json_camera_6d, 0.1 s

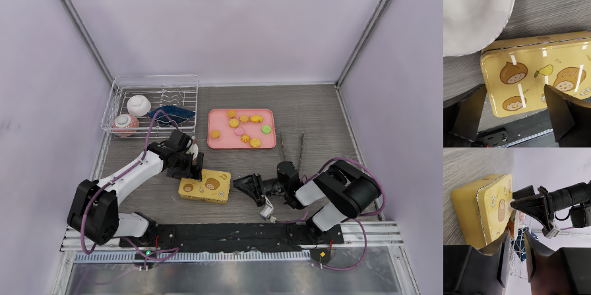R 57 139 893, -97 22 4, -15 -51 -84, 20. L -124 113 949, 28 25 93, 95 4 -30, 82. Camera 944, -2 -50 -86
{"right": {"position": [0.057, 0.139, 0.893], "rotation": [0.168, 0.828, -0.535, -0.153, -0.515, -0.844], "gripper": 0.020}, "left": {"position": [-0.124, 0.113, 0.949], "rotation": [0.116, -0.967, 0.226, 0.953, 0.044, -0.299], "gripper": 0.082}}

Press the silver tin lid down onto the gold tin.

{"right": {"position": [0.057, 0.139, 0.893], "rotation": [0.169, 0.828, -0.535, -0.153, -0.514, -0.844], "gripper": 0.019}, "left": {"position": [-0.127, 0.121, 0.961], "rotation": [0.093, -0.969, 0.228, 0.958, 0.024, -0.287], "gripper": 0.082}}
